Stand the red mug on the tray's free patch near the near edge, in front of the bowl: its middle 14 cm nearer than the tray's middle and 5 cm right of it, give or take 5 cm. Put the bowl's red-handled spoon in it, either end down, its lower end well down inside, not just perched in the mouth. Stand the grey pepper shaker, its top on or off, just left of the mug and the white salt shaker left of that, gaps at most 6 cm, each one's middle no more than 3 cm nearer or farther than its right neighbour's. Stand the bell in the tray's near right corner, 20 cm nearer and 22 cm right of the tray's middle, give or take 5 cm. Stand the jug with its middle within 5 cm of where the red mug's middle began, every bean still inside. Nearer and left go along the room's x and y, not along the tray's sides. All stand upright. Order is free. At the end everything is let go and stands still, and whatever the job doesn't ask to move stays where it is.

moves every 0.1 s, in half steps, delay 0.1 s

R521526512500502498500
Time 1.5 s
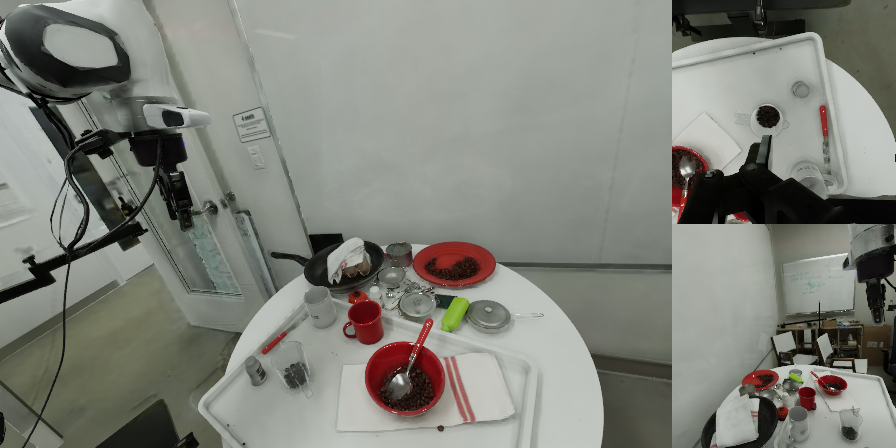C523 R418538368483598494436494576084e366458272

R544552523499504496500
R571586538501508494492
R593610546498510492492
R606624549498512492490
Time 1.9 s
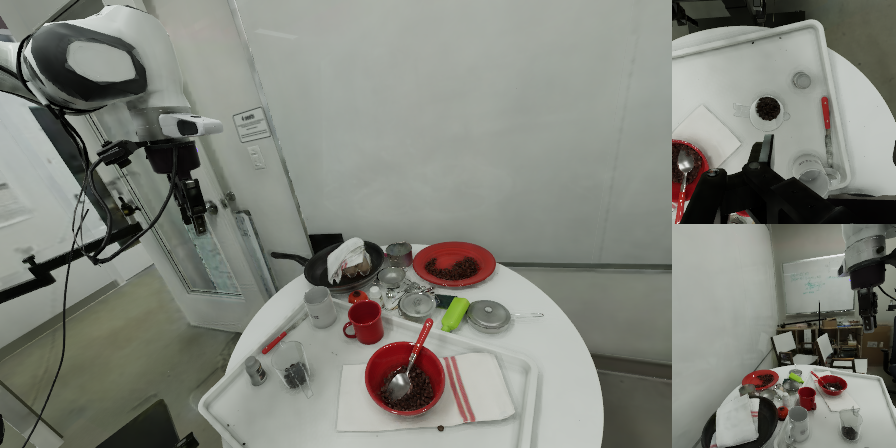C523 R425546372485599496437494577075e370458277

R609628552498512492500
R610626554498512490492
R610622556498512490495
R611616560498512490492
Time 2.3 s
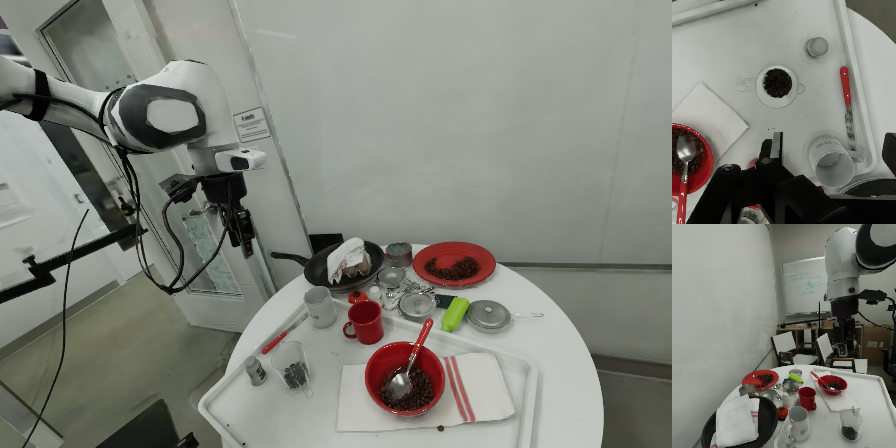C523 R439566379489599496441496581066e382460289

R614614564498512490495
R616616565498512490492
R618618567498512490495
R618620567498512490492
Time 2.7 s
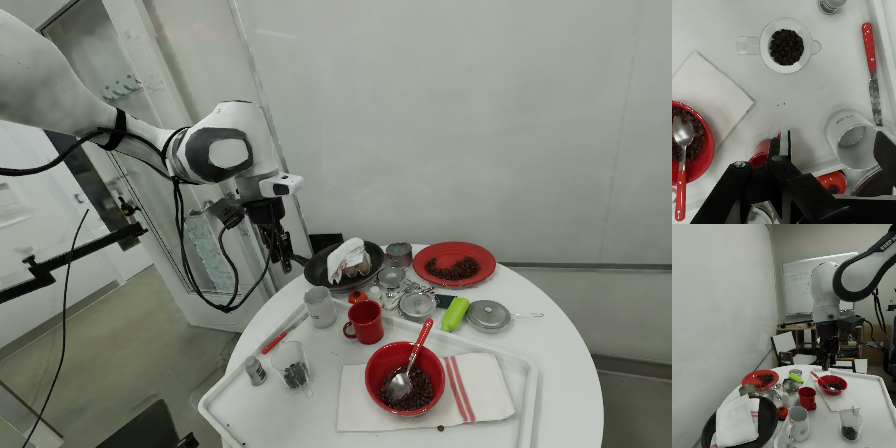C523 R454584386493600497445499583056e395466301

R619620569498514490495
R619622569500514490487
R619622569500512490491
R619622569500512490494
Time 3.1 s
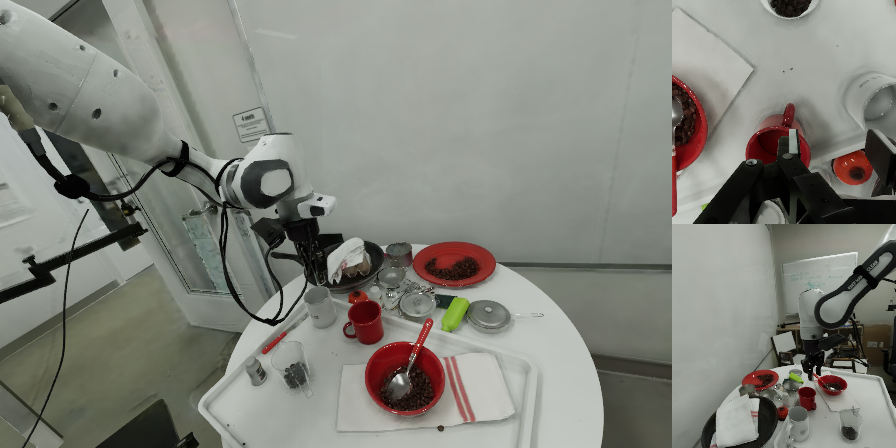C523 R469601394497600497450501587042e408476314

R619622571499512488500
R591588554498510490500
R560552540498506492500
R534520527499504494500
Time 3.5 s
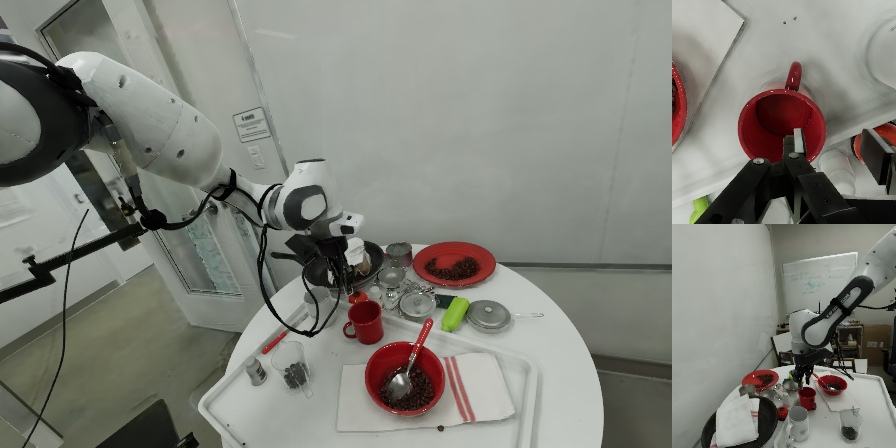C523 R480616400499600497454502589042e417488322

R521496520499502494500
R515488513499502494500
R512490508
R509496502
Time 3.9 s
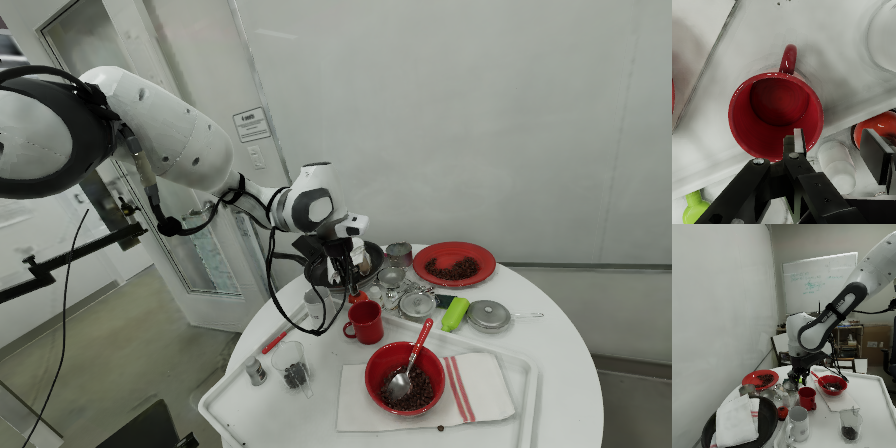C523 R483617403500600498454502589042e418491324

R503500497
R501502496
R501504496
hold
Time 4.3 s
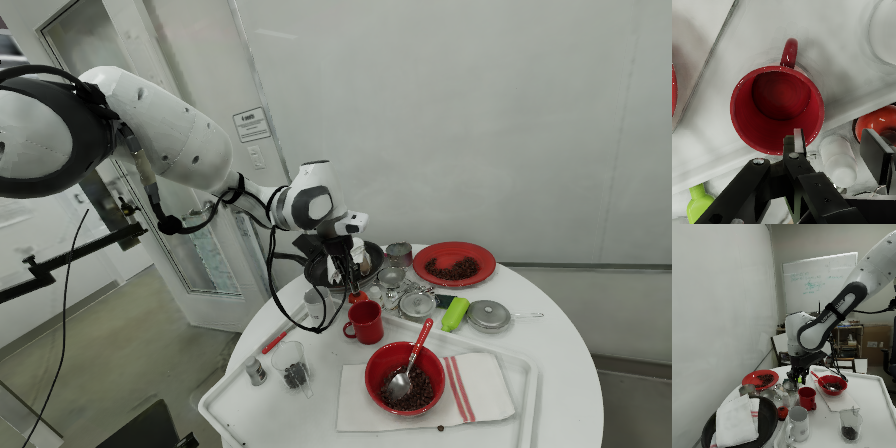C523 R484617403502600497455504589042e418491325

hold
hold
hold
hold
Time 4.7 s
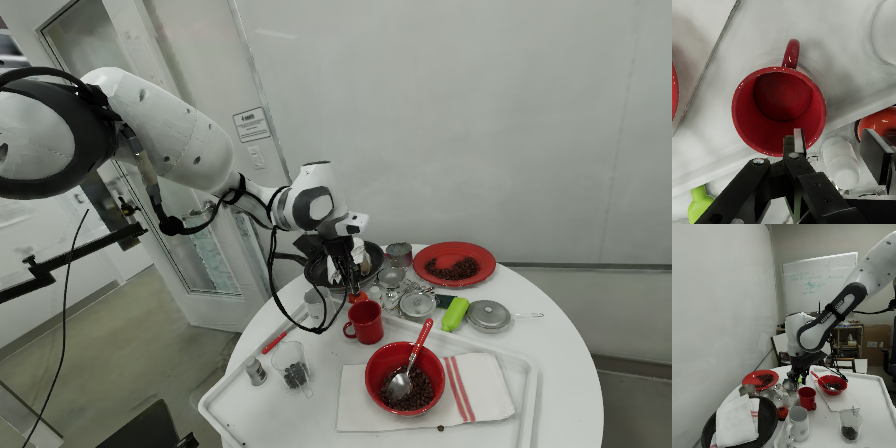C523 R484617403501600496455504589042e419493325

hold
R503522505
R508544510
R509564512
R511578512
R508580509
R508576507
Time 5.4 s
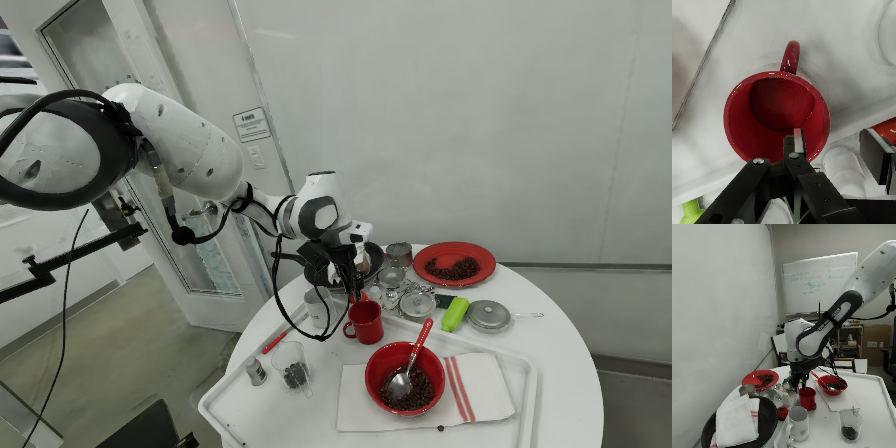C523 R484627403500600495455504589042e421497327

R505560503
R502544502
R502528502
R502518502
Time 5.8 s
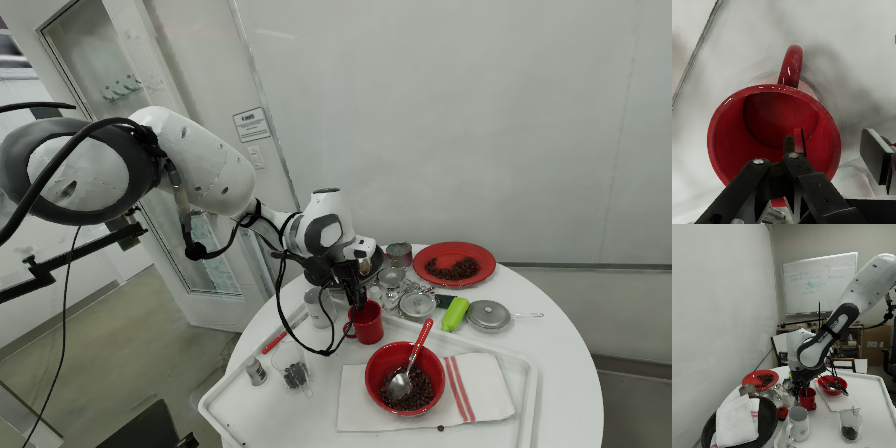C523 R483635402500600495455504589042e422502329

R502508502
R505504503
R505502503
R503502503
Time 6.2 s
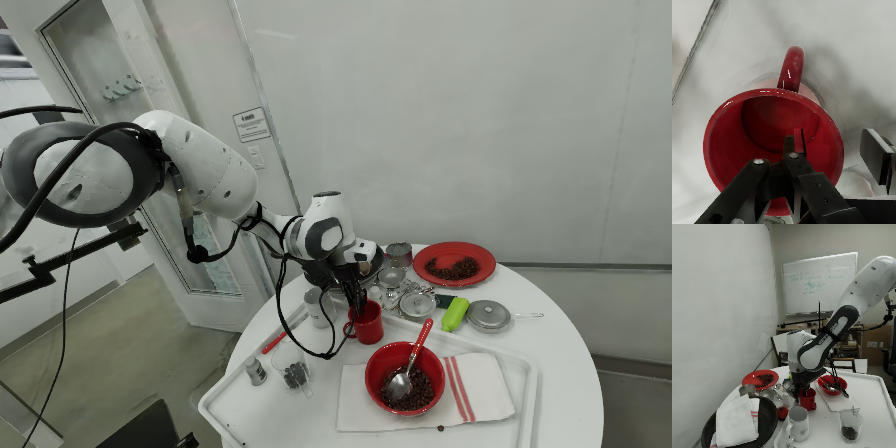C523 R483636402500600495455504589042e423502330

R503502503503500497460
R503502503503500497460
R502502502502500498461
R500502498502500498471
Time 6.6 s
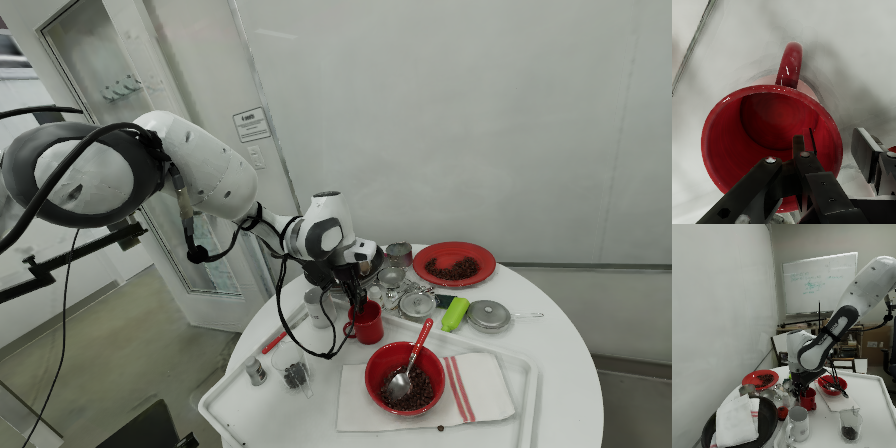C523 R484636403501600496455504589021e423502330

R497500497500500498479
R497500497500500500488
R497498497500500500493
R497498497500500500493
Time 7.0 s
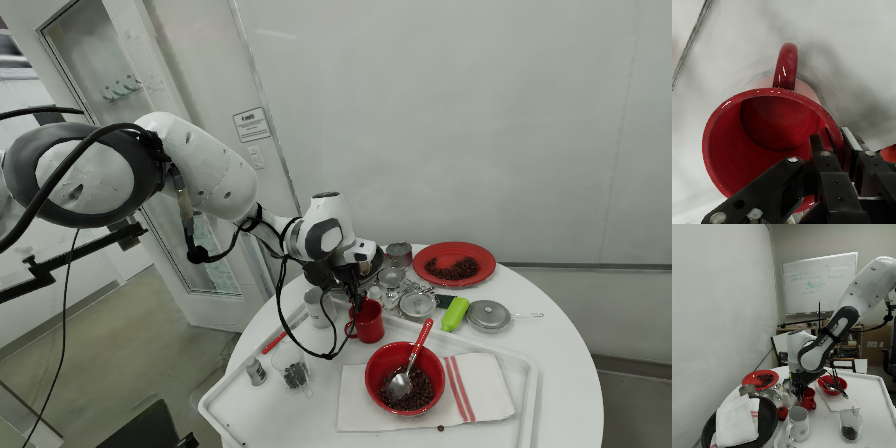C523 R484636403502600496455504589007e422503330

R497498497500500500493
R497498497
R497498497
R497498497
R497498497
R494480493
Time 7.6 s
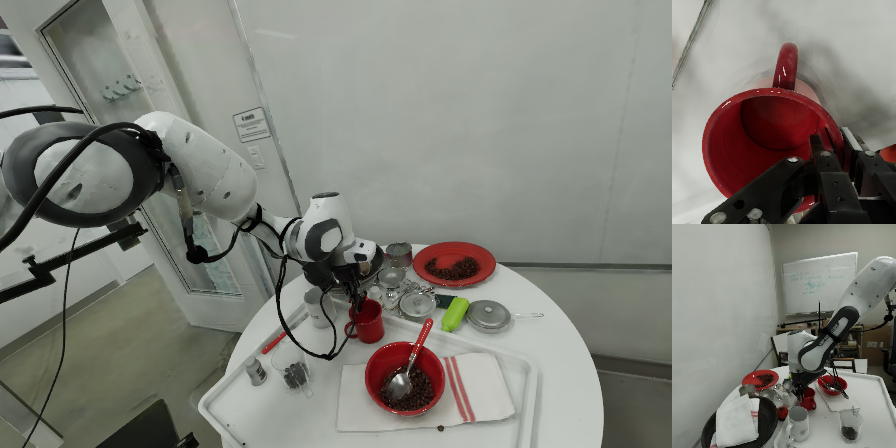C523 R484636403502600497455504589007e422502330

R492460490
R491436488
R491412488
R492424490
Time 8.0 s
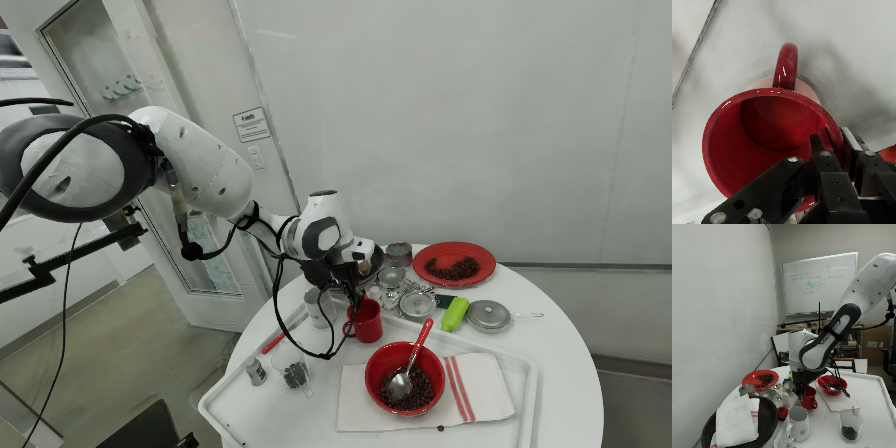C523 R483632402502600497455504589007e421499328

R492444490
R492468490
R494484493
R495490495
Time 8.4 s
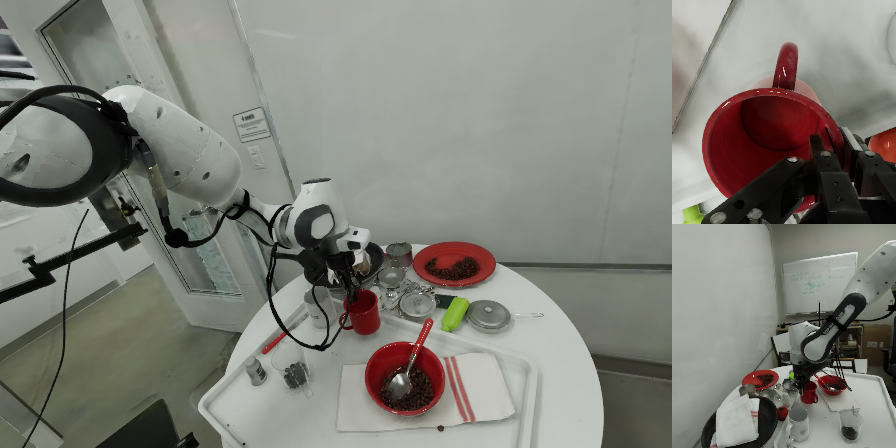C523 R483626400503600497455504589007e419494326

R498490498
R500490502
R501490504
R501494504
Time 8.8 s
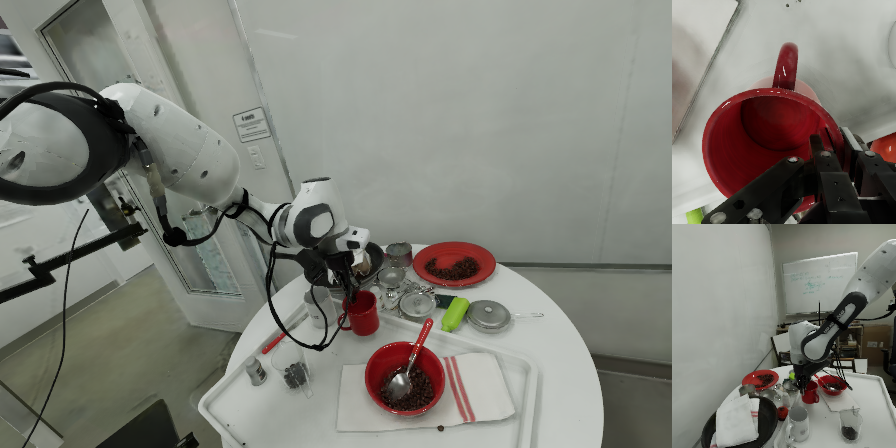C523 R482625400502600496455505589007e419494326

R501498504
R501502504
R501502504
R501502504
R501502504
R501502504
R501502504
R501502504
R501502504
R503502503
R503502503
R502504502
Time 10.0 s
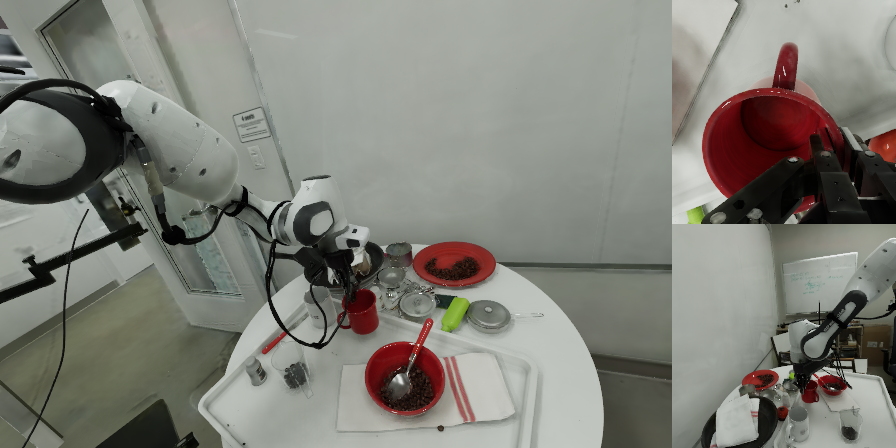C523 R482625400502600496455504589007e419493326

R502504502
R500504502
R500504502
hold
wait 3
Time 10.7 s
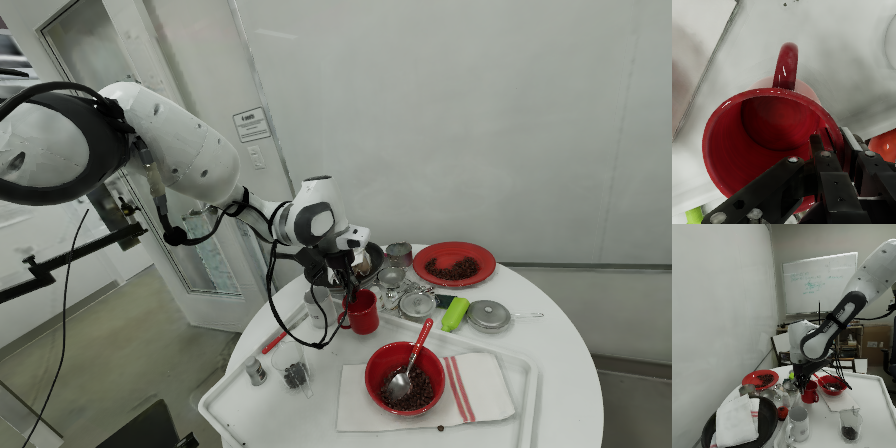C523 R482625400502600496455504589007e419493325

hold
R498470492
R497440484
R490418443
R481404402
R467416356
R456434323
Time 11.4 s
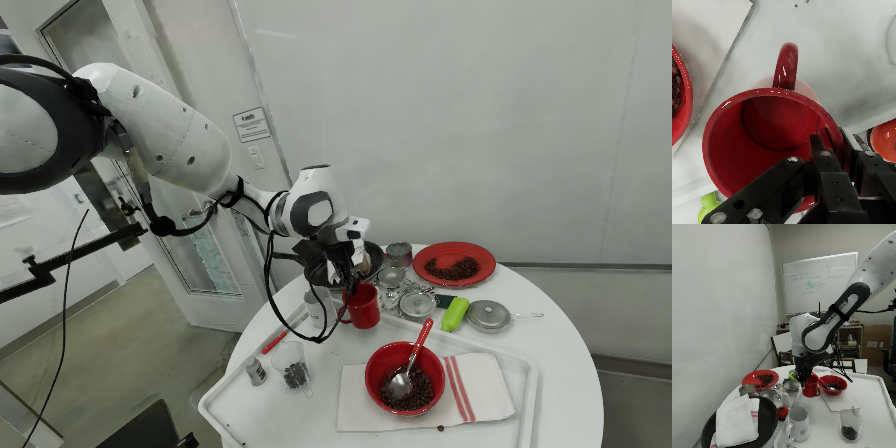C523 R484615394502600496455504589007e417486320

R447448309
R445458307
R443460310
R444460312
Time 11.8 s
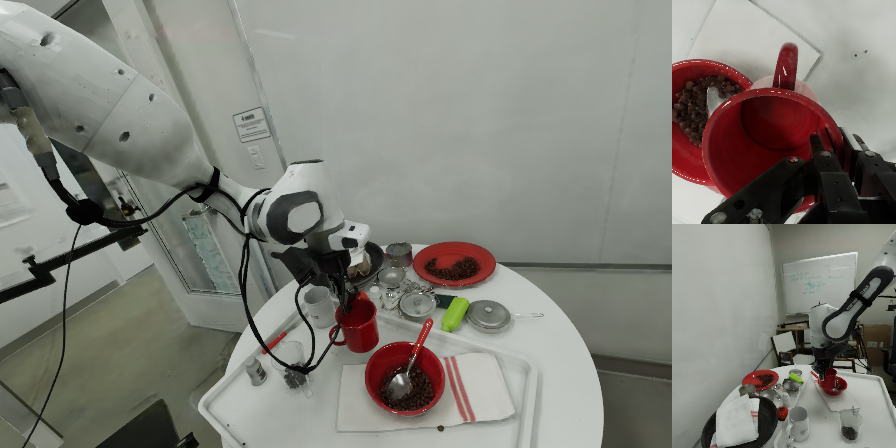C523 R480610368500600495455505589007e410474307

R444458314
R446458315505500495493
R449478325505500495493
R451498337505500495493
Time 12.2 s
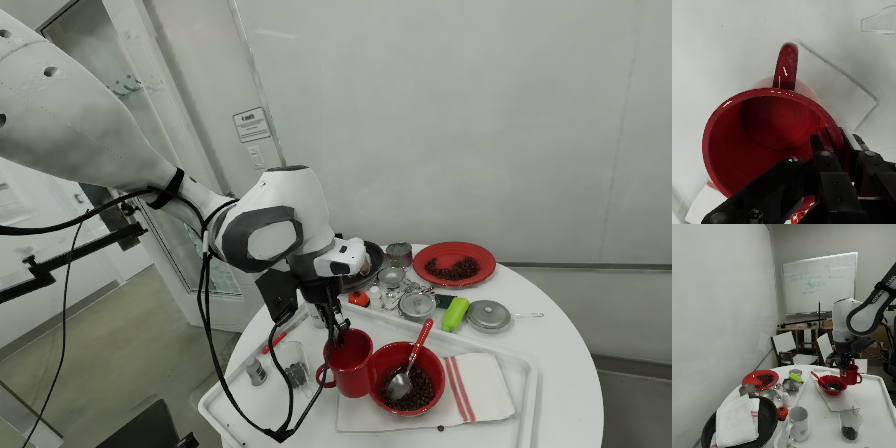C523 R476606342499600494455505589007e403466296

R456542380505500495493
R465580422505500495493
R473606461505498495493
R484622483
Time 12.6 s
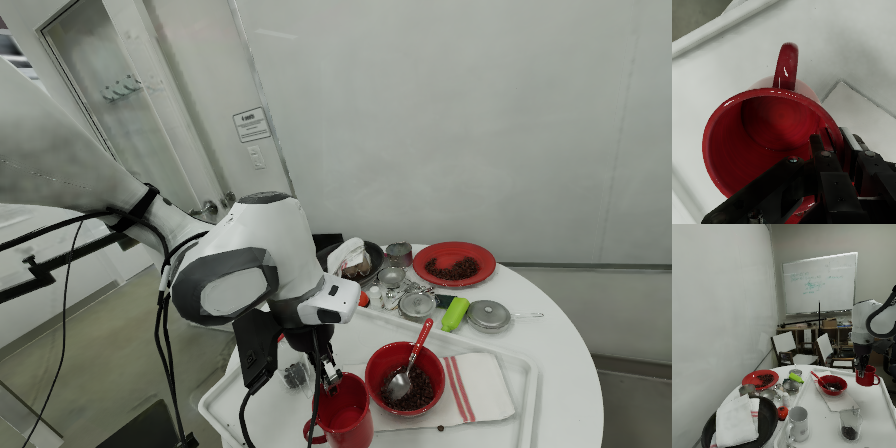C523 R471614327500600496455504589007e402465292

R492618493
R499608496
R503582497
R508560500
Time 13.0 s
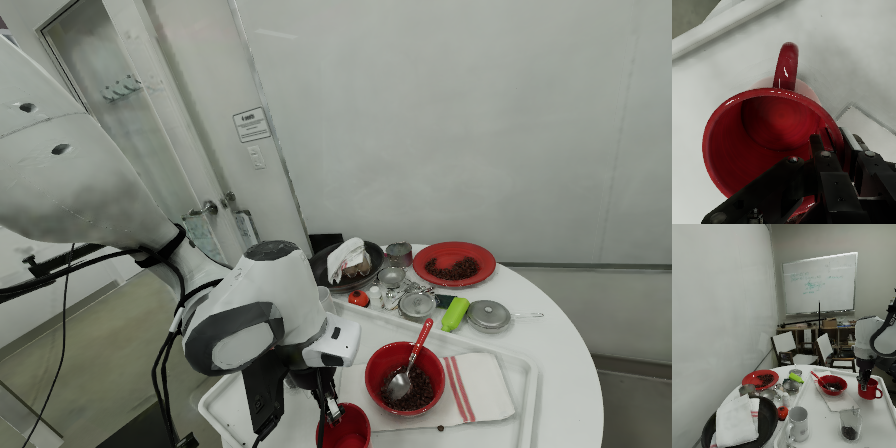C523 R469630326500600496454503589007e412471298

R510538500
R510524500
R508512500
R508504500
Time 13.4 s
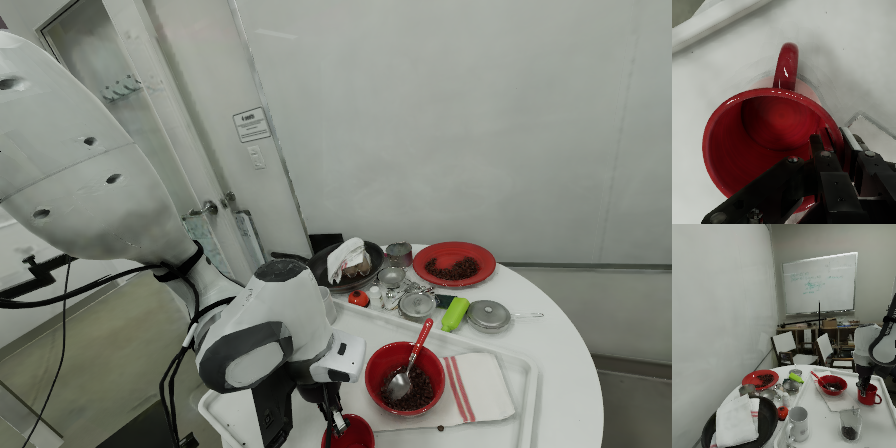C523 R469636327499600496454503589007e417475301

R506500499
R506498499
R503498497
R503498497
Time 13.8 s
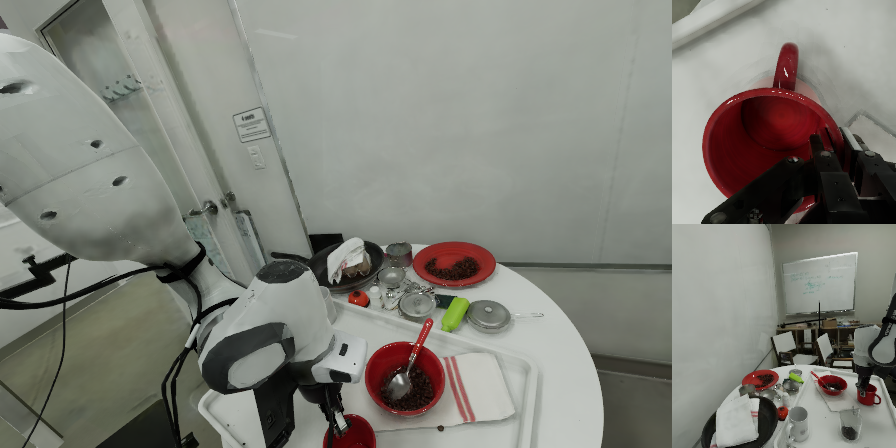C523 R470636327500600496454503589007e417475301

R501498496502500498529
R499498494500500498529
R497498495500500498528
R495500495500500500519
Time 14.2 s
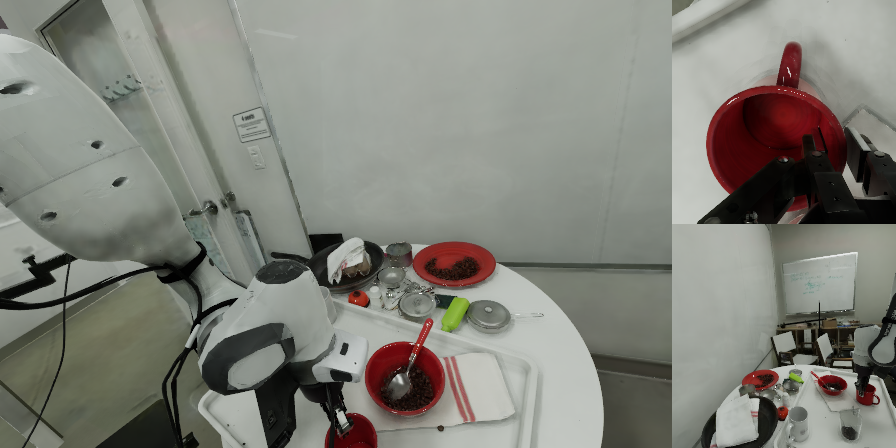C523 R471636327501600497455503589025e417475301

R493500495500500500511
R495498497
R498498498
hold
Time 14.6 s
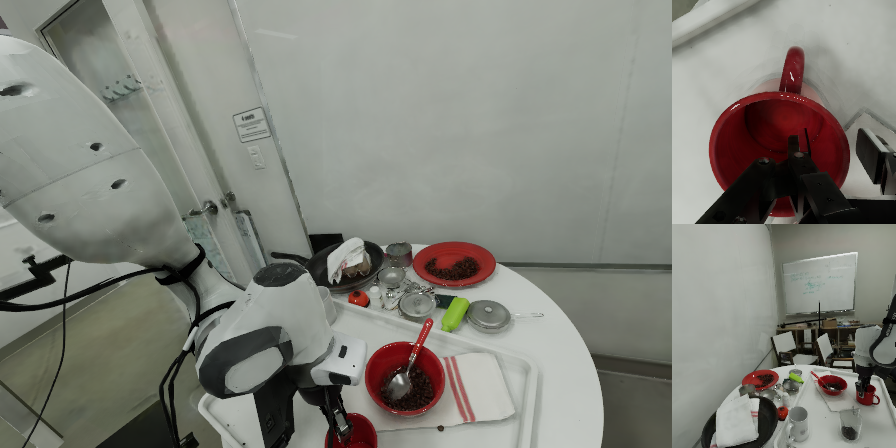C523 R470636326501600497454503589036e417475301

hold
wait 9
R495470503
R491438508500502500500
R460414533500510500500
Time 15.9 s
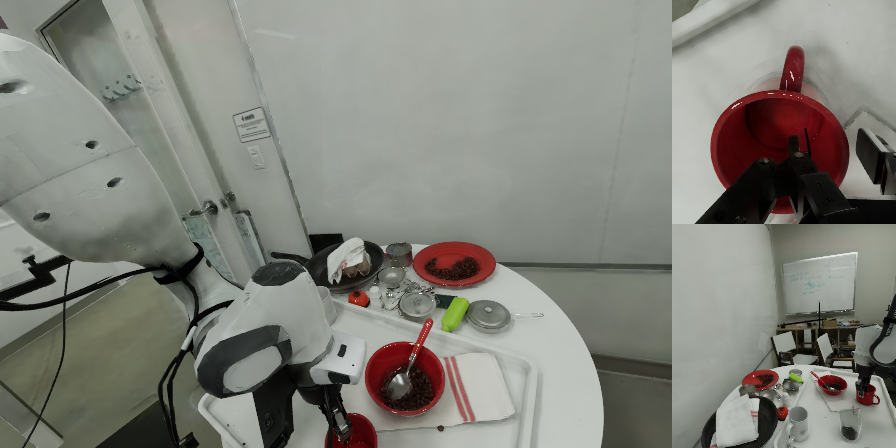C523 R470634327502600497455503589036e414473300

R428400556500518502500
R388420581500528502512
R365446596500534502512
R354470601500536502516
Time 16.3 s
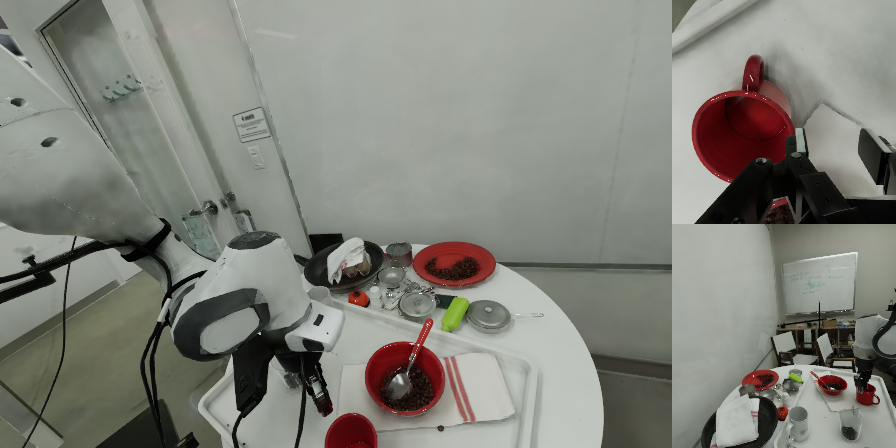C523 R462623335502600498461502592043e405467298

R352486601501538504508
R358492600501540504514
R362492601500540502507
R364490602500540502518
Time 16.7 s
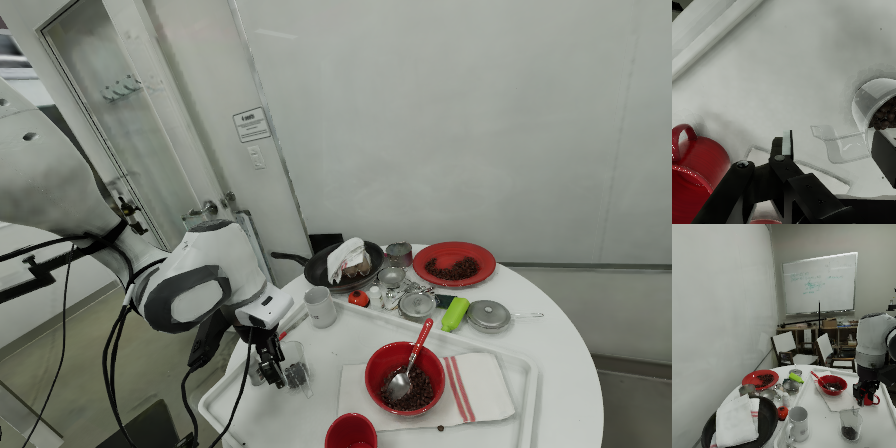C523 R438620353501600499479501598063e394464300

R365490604500540502512
R371506603500540502510
R376520600500540502500
R418522575500530502500
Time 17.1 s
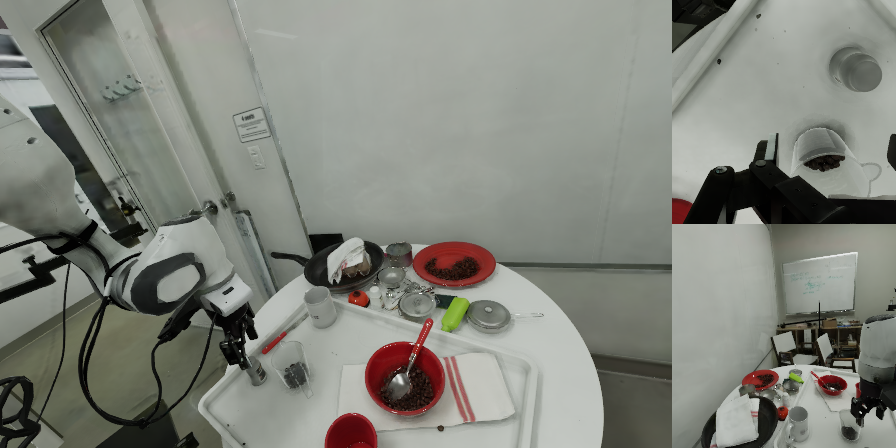C523 R417619367500600500497500600075e388464303

R457522550498520502500
R490522531498512500500
R505518522498508500500
R506516519500506500500
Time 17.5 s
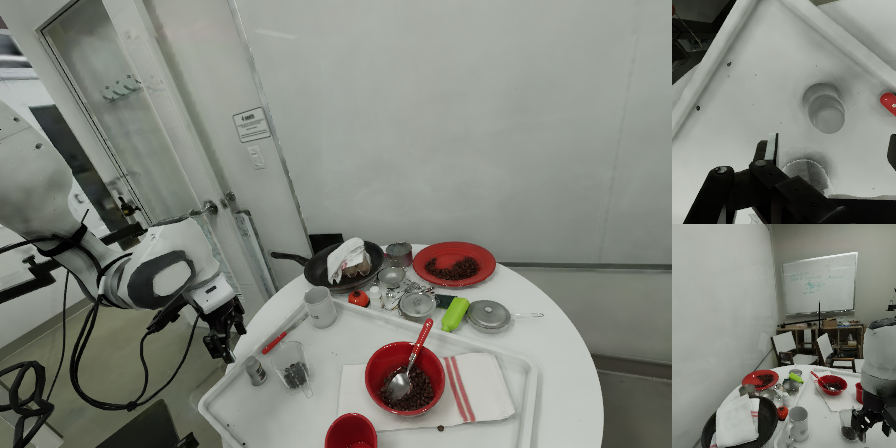C523 R411621371500600500503500600075e387465306

R506514517
R503512516
R502510510
R501506506
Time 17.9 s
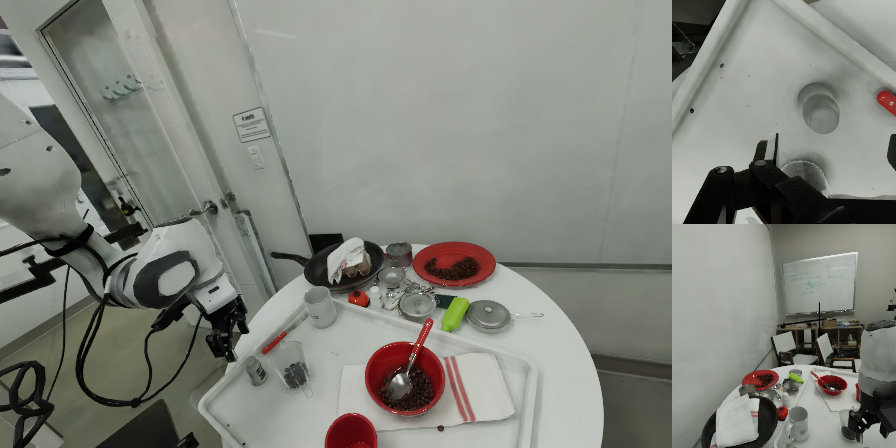C523 R412622373500600500506500600075e388466308

hold
hold
R500496498
R500496498
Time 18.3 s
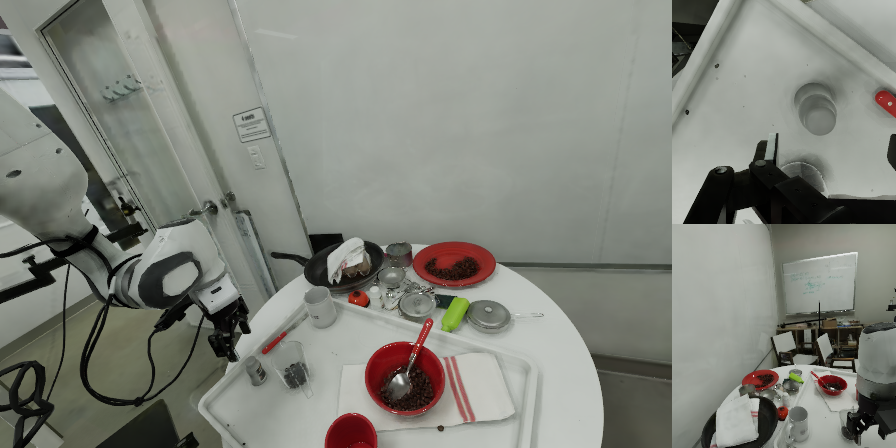C523 R412623373500600500505500600075e388467310

R500496498
R500496498
R500496498
R500496498
R500496498
R500496498
R500496498
R499496496
R499496496
R497498497
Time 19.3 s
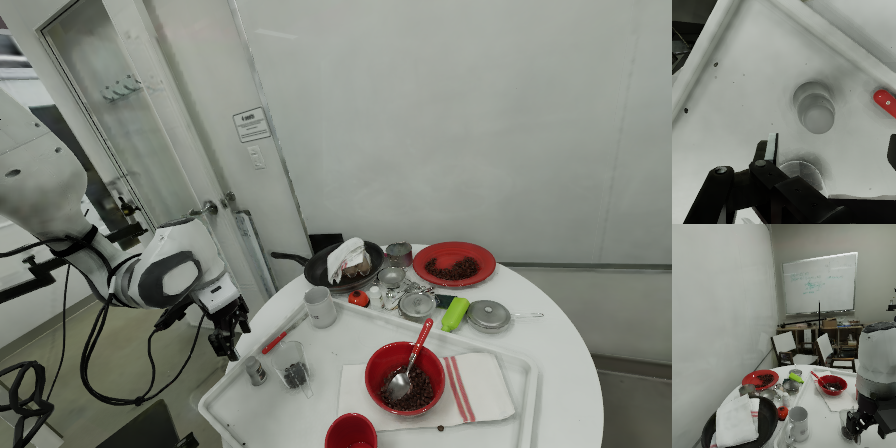C523 R412622374500600500505500600075e388466309

R497500495
R497500495
R497500495
hold
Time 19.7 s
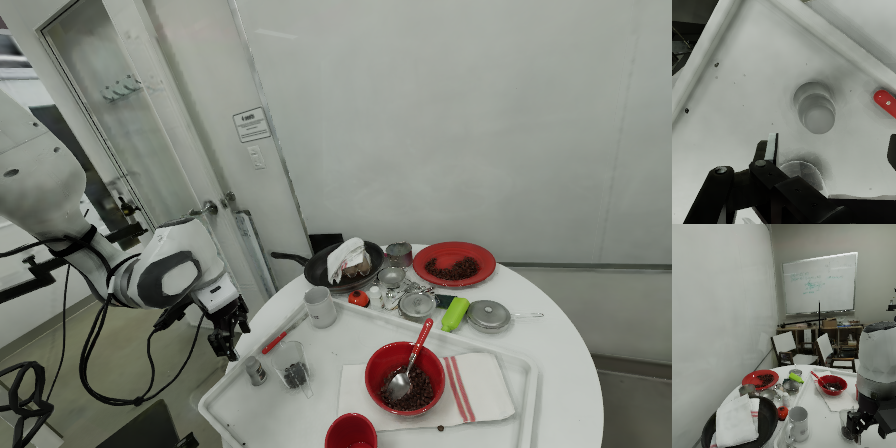C523 R412622373500600500505500600075e388466309

hold
hold
R500526498
R497550497
R500574498
